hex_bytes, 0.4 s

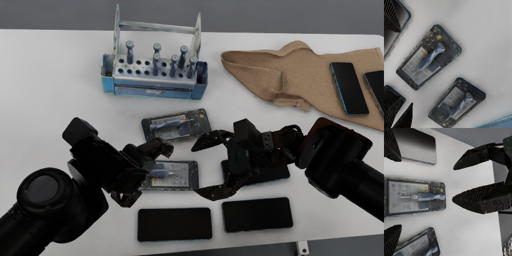R 118 843 254, -79 60 -8, -4 9 100, 94. L 50 816 235, 43 88 19, 54 -42 73, 94. Camera 889, 14 91 39, 99 -15 0

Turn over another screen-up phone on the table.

8997BD73488C9488A200876878B8127F87E1BBA005
